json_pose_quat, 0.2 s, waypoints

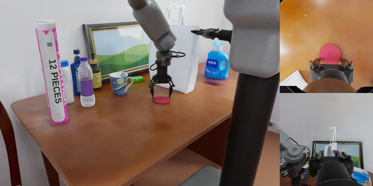R 379 -151 321, 95 30 7, 30 -95 2, 41. L 404 43 8, -1 0 -100, 57 82 0, 83. Camera -287 788 446, 70 -61 -38, -66 -75 0
{"right": {"position": [0.379, -0.151, 0.321], "rotation": [0.104, -0.674, -0.110, -0.723], "gripper": 0.041}, "left": {"position": [0.404, 0.043, 0.008], "rotation": [0.003, -0.301, -0.954, 0.001], "gripper": 0.083}}

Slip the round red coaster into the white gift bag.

{"right": {"rotation": [0.105, -0.673, -0.111, -0.724], "gripper": 0.040}, "left": {"position": [0.405, 0.042, 0.025], "rotation": [0.001, -0.298, -0.955, 0.001], "gripper": 0.042}}
